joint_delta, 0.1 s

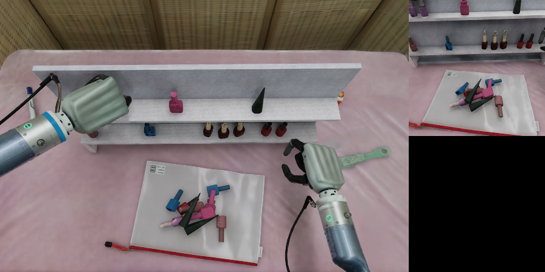R joints 42 -78 1 -105 -46 80 -13, 435 -218 152, 27 81 -53, 95 -13 28, 21, tips -26 96 110, -47 120 133, -43 80 86, -55 81 70, -70 83 57. L joints -57 -50 -18 -90 104 33 25, 524 188 282, 46 15 -87, 38 -93 4, 11, tips 4 96 113, 22 113 137, 25 80 89, 38 82 73, 54 83 61. Camera 222 -27 857, 36 1 -93, 2 -100 0

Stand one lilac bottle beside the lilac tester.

R500500500500500500500507t500500499i500499500 L501499502503503503500489t500500500i500500500
